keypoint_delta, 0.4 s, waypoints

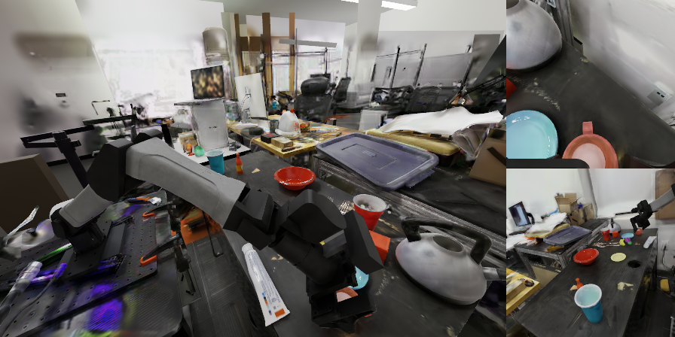R 135 385 190, 73 65 -20, -26 0 -97, 74. Camera 419, -4 42 90, 100 9 0

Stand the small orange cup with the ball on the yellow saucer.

R507503499502496502503497502
